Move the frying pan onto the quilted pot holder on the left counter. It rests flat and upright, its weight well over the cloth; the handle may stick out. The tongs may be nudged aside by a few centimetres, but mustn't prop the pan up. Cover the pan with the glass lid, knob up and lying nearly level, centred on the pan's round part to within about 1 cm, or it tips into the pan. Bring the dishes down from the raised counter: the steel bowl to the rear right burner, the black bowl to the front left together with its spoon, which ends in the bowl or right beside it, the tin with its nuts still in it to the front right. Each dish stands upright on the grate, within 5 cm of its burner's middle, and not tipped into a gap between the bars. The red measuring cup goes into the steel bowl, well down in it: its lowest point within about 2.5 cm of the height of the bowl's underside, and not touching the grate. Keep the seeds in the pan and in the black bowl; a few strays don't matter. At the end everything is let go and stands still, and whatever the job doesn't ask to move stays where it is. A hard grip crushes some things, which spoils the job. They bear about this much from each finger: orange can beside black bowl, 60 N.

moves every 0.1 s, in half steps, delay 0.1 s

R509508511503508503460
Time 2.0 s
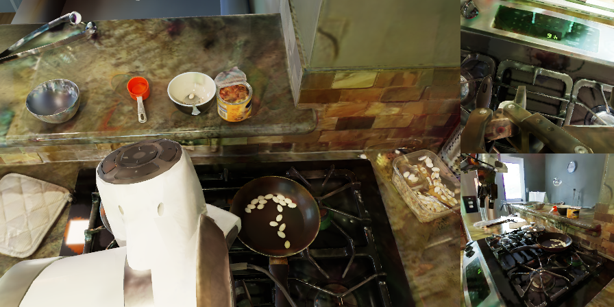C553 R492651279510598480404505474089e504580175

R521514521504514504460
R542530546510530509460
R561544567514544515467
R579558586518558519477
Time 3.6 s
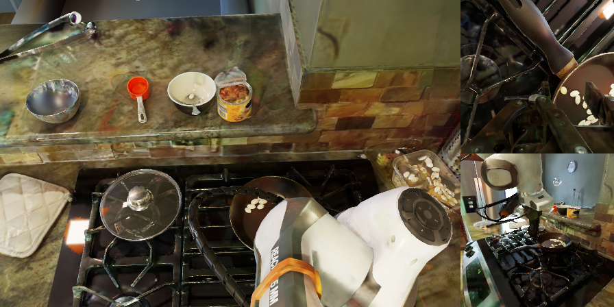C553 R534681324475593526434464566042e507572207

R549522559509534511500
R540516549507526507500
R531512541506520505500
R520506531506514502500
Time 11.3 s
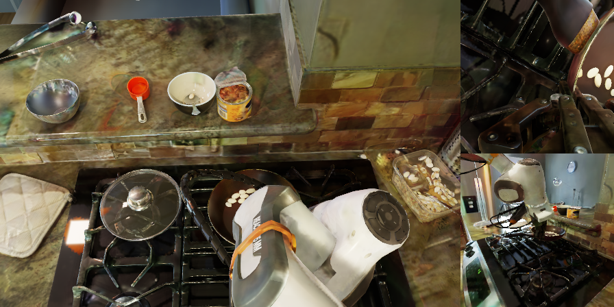C553 R523688335475591532447459574005e507572217

R323460431508492499495
R324460427508492499495
R327464430510492498495
R330466435510494498495
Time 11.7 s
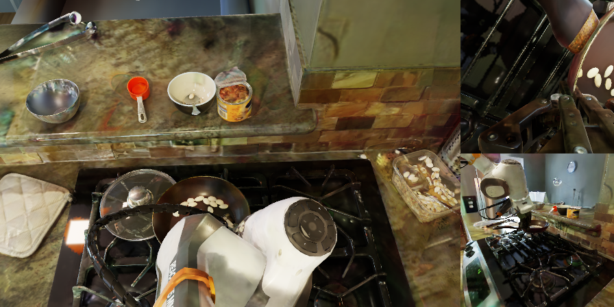C553 R492683327472591531443458571005e503572203

R330474451508494499495
R329478466510494501495
R328488492509494502495
R328494513509494505495
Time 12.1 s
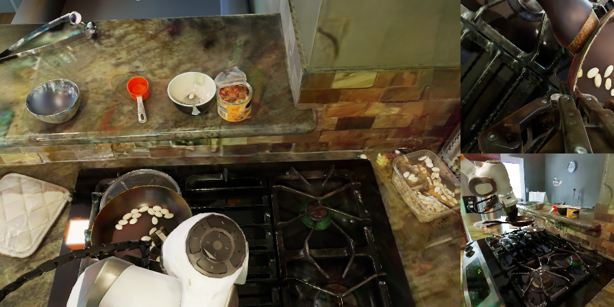C553 R469680321471591531439458567005e501573196

R328504540507494504495
R325510564506494505495
R322518586505494507495
R322526599503492505495
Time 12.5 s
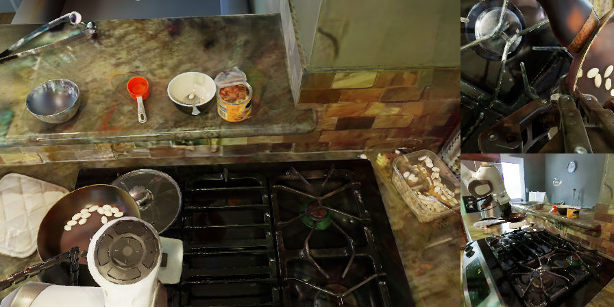C553 R441680323470590533436456563005e497572206

R321530606503492505495
R322532610502492507495
R322530610502492507495
R322530610502492510495
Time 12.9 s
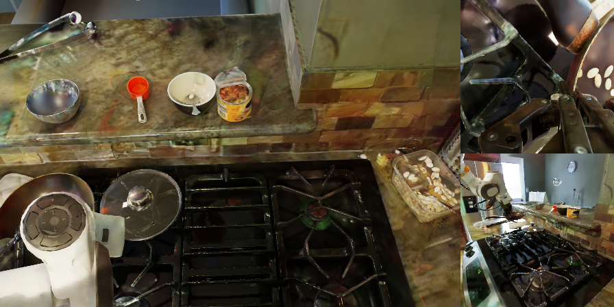C553 R416684334469590531432456559005e491574227

R339546606502494510495
R354564598502496510495
R395586586502496507495
R427602574503498505495
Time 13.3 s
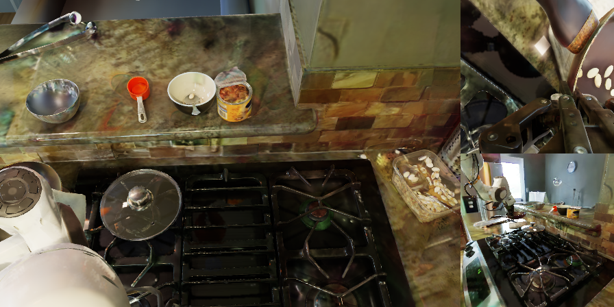C553 R397691346466589530431455557005e485582248

R454598561503498505495
R469588550503500505495
R475566537504500504495
R478550528504500504495
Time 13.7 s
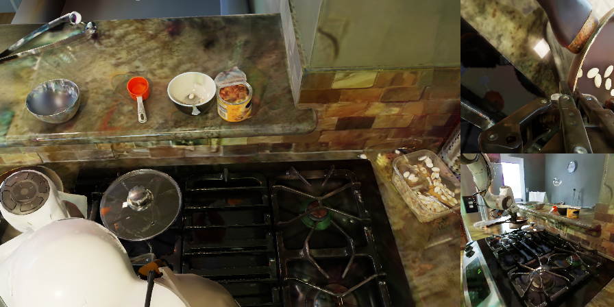C553 R394706353466589529431455557005e481590259

R478536518504500504495
R478528513504498504495
R481524510506498502495
R484520509506498502495
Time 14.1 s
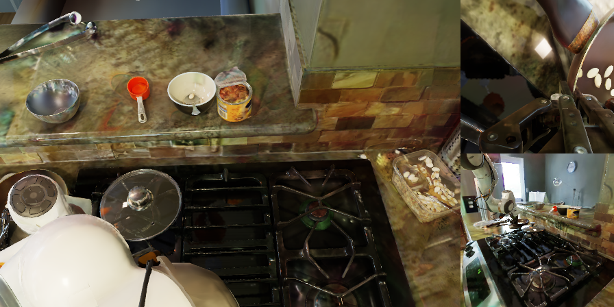C553 R394711354466589529432455557005e479593263

R485514508506500502495
R486510507506500502495
R486508504
R487506502
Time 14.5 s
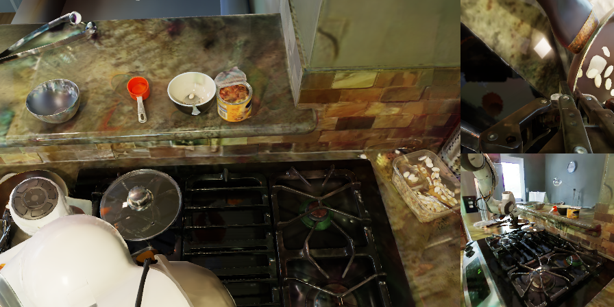C553 R393712355465589530432454557005e478594264

R487506502
R489506504
R490506502
R493506502
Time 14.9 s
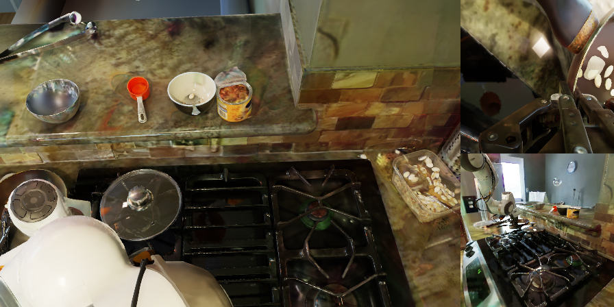C553 R392712355465588531432453557005e477594264

R496504502
hold
hold
hold
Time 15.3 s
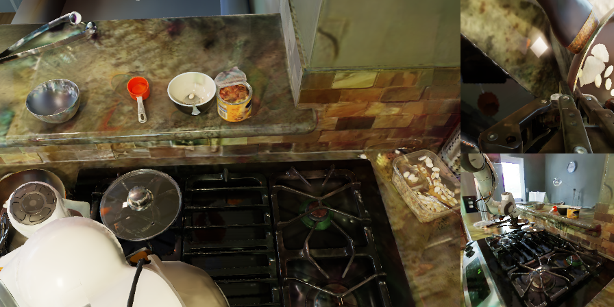C553 R391713355464588531432453556005e477595264

hold
R501502499500500500529
R501502499500500500529
R501502499500500500528
R504506496499500499518
